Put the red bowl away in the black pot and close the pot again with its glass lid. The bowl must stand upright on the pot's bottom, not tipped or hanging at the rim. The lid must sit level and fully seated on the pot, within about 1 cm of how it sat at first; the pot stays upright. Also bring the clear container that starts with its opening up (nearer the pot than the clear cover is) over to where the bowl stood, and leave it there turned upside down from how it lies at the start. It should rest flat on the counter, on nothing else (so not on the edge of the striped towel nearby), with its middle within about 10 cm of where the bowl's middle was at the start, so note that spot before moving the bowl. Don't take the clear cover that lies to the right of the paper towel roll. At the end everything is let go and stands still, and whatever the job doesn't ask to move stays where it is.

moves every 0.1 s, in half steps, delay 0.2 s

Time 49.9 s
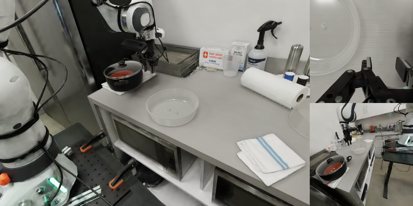C535 R481606467495600505425493565039e444475375

R541508443506500506500
R550510436507502508500
R539508448506500506500
R543510447506500506500
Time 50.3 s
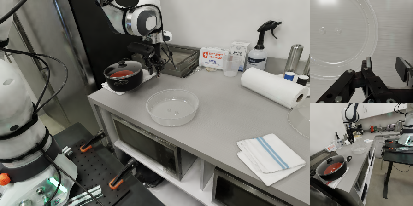C535 R489608457494600506425491566039e446473371

R542510445506502506500
R548512438507502508500
R540508452506502506500
R543510449508502506500
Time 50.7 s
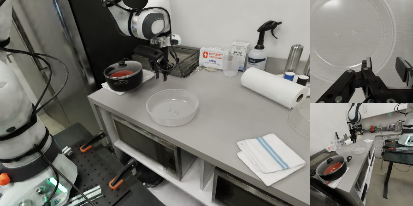C535 R496609448492599506426490567039e449472367

R545510446508502506500
R551512440508502506500
R542508451508500504500
R544512451508500506500
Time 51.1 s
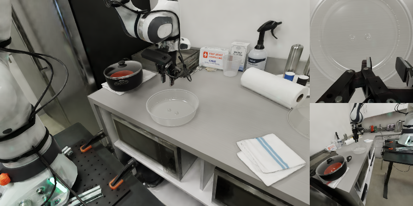C535 R503611439490599508428488568039e452472364

R545514448508502506500
R552518442508502506500
R544516455508502504500
R544528457508502504500
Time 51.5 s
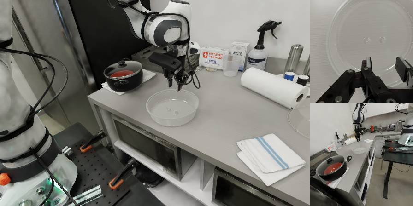C535 R510612430489599509429486569039e455472360

R544540457508502504500
R548550456508500504500
R544550463508500504500
R539552473508500504500
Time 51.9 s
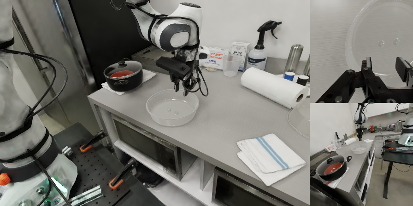C535 R517615421488599510430484569039e458473357

R535550484507500502500
R532546493505500502500
R529542498505500502500
R528538501
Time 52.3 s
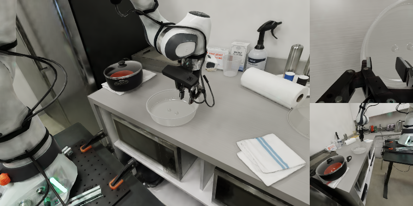C535 R520620414487599511430483569039e462475356

R528536501506500500500
R528534501
R527532499
R527530499
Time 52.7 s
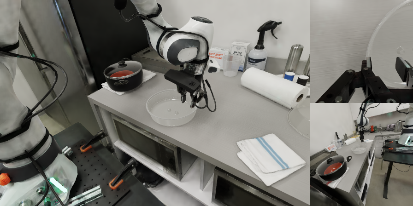C535 R522624413487599511430483569039e464477356

R527530499
R524526502
R521522505
R520518508
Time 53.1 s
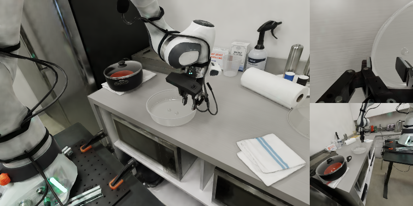C535 R523626412487599511430483569039e466479356

R520516508
R517514507
R511512502
R507506502
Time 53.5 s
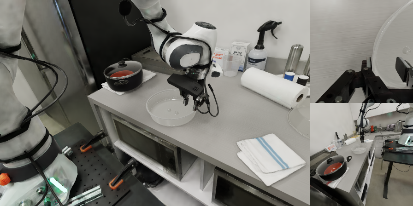C535 R524627412487598513430482569039e467480356

hold
hold
R497496499
R497496499
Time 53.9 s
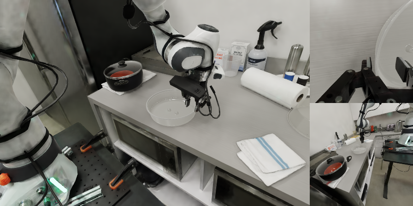C535 R526629413487598514430481569039e468482357

R497496499
R497496499
R497496499
R497496499
R497496499
R497496499
R502516499
R509538501
R506556504
R505572507
R504570511
R505562513
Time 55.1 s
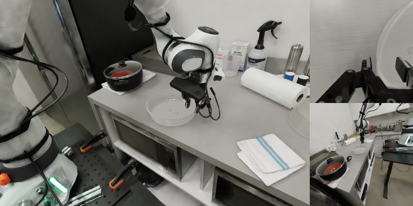C535 R526632412486598513430481569039e469483358

R507542513
R508526510
R509516507500500500460
R509510507500500500460
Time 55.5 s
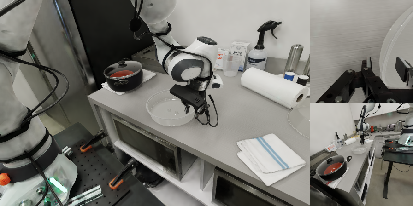C535 R525639413486598513430481569039e472488359

R506510506500500500462
R504510505500500500472
R503510503500500500481
R503508503500500500490
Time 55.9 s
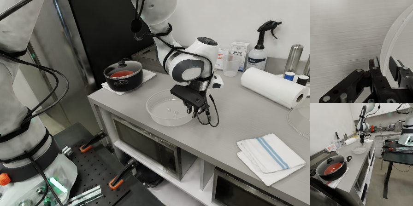C535 R526639413486598514430481569015e473488360

R505478496497500499500
R504450488494498496500
R532416476484500484500
R558384465474500475497
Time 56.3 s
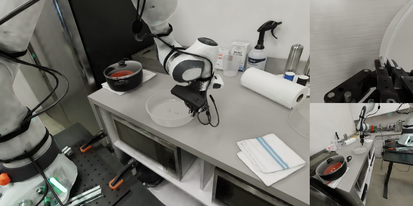C535 R527639414487598514430481569003e472488360

R568360459466502470497
R568348459463502468497
R566348460461504467497
R564354458460506465497
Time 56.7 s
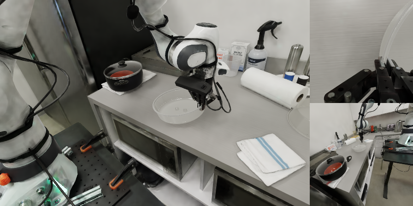C535 R537627410500600503427498569003e465483363

R562364459460506463497
R561374462460508463497
R558390465460508463497
R556402467461508463497
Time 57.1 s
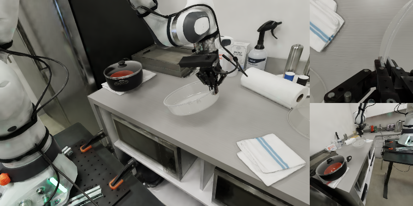C535 R549607407519597484429525566003e455476366

R556414472461508461497
R555422474460508459497
R554432479460506459497
R553442483459506457497
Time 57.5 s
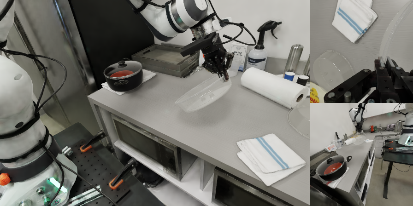C535 R557592404536587466436550559003e449475370

R550450486459506457497
R549454489459506455497
R546460492461506454497
R543464495460506453497
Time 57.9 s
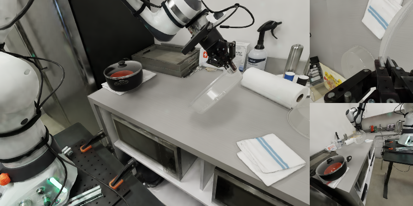C535 R563585403551571451448571547003e446478377

R540466499460504453497
R537466502459504451497
R534474505459504451497
R531480508459504451497
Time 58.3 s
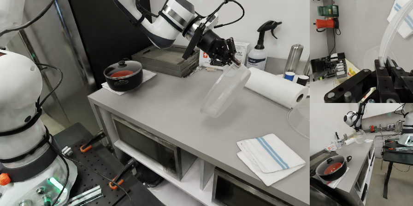C535 R567581404563549439463587532003e443486386

R527494510459502451497
R526506512459502451497
R521518516459500449497
R519524519459500449497
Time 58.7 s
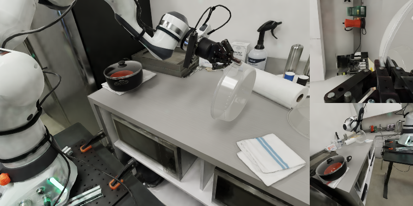C535 R569581407569524432481597515003e441499396

R514526521459500451497
R513524519465498455497
R513516519471498459497
R515502512479498469497
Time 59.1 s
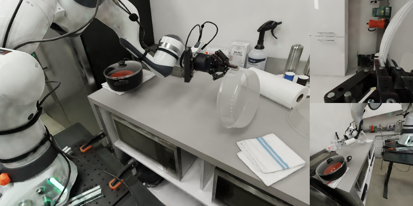C535 R568587410571497430500600496003e440518403

R513494508482498474497
R512490504488500477497
R509492501488500477497
R508494499488500479497
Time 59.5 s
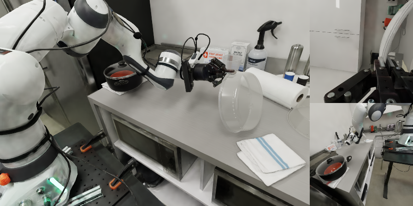C535 R568592413571481432511598485003e440533404

R509496497488502479497
R509498497488502479497
R513494493491502482497
R516490490493502486497e533522484
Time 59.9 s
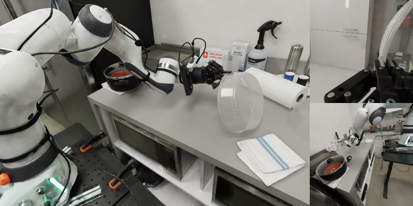C535 R566593415570473434518596479003e440540404

R517486488496502489497e531508487
R518484485499502492497
R516484484502502493497
R514482485502502493497
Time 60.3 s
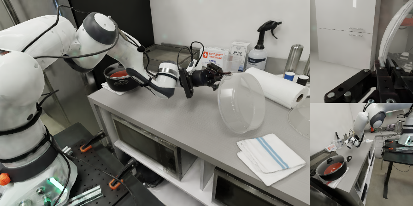C535 R566594416569467435522594475003e442545403

R510488486502502495497
R507492489
R502496493
R497496499
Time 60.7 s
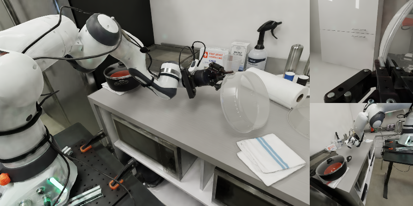C535 R568593414568465435524594475003e444546402

R496498501
R496500499
hold
R497500497
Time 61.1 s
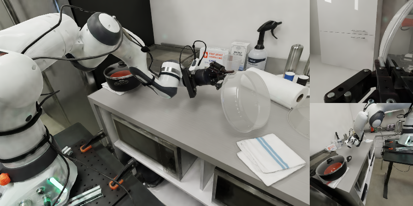C535 R569592414567466434524594476003e445545402

R499500496
hold
hold
hold
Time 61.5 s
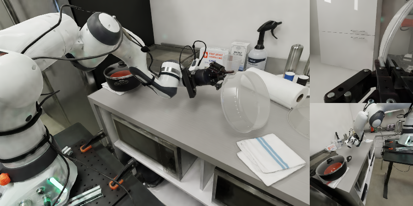C535 R568592414567466434524594476003e445545402

hold
hold
hold
hold
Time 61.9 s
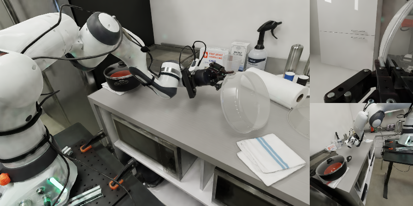C535 R568593414567466434524594476003e445544402

hold
hold
R498498505501500502514
R493498511503500503511
R487500517506500506522
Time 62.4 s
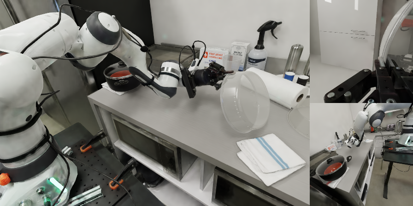C535 R568592414567466434524594476003e445544402

R480504522510500509513
R473516525514500516523
R467526526518502521516
R464540525522502526524
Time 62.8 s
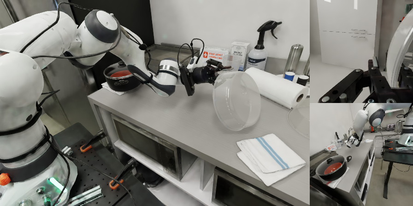C535 R566591417568467434524594478023e443542403

R462548526525504529519
R464556523528504532523e501448502
R466562523530504536514e504448499
R471570519532504537524
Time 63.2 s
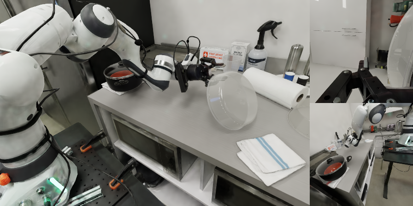C535 R561594422571478433517598486048e441537404

R474576516535506539517
R478582510535506539520
R482588509533506539512
R484598508532506537510
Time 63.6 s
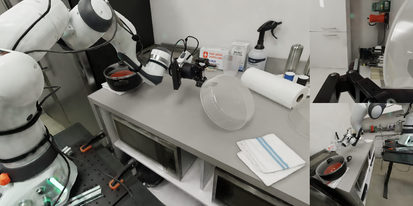C535 R556601427573498432502600499073e441531404

R482606509532504537500
R482612509532504537500
R482612509532504536500
R485604505528506532500
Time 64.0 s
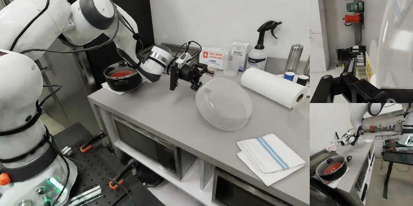C535 R554613429572519433487598513084e443528403

R487596505527506529500
R491582505521506522500
R491570505514504516500
R493556505510504509500
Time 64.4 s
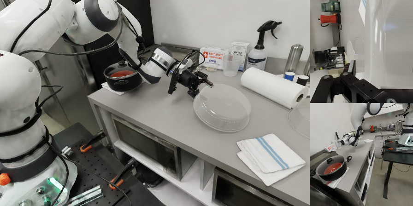C535 R552627430568535436474594524084e446528402

R496552506507504508500
R485546518510504509500
R474540535513504512500
R465534546515504514500
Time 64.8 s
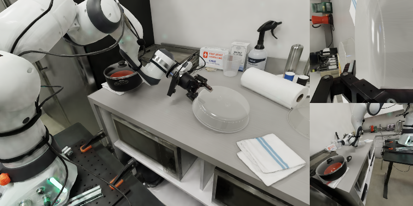C535 R550631431567540437471592527084e447528401

R459530553516504516500
R452524557513504512500
R445518560510504511500
R446490557508504512500
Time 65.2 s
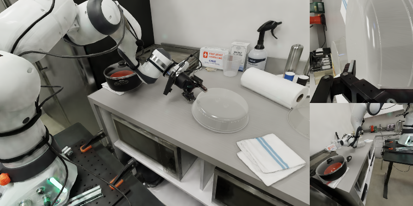C535 R545634436565545439467589532084e446529402

R448466550509506514500
R460424531514506521500
R474390516518506526500
R482370498520506531500
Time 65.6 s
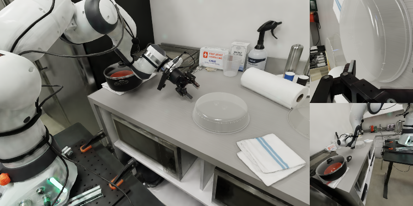C535 R537632446564550442465586536084e444526402

R481368490521504535500
R482416485517502530500
R481464483511500524500
R482506485506500517500
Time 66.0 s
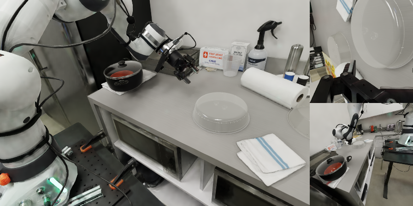C535 R537611449559560446459580544084e443509399

R484528491503500514500
R490532495502500512500
R496526499504500511500
R501516502503500509500
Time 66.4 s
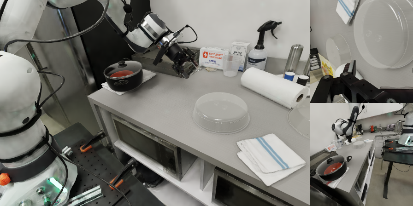C535 R535607447556564447455577546084e443501396

R505508502502500506500
R503504503
R502502506
R500500506
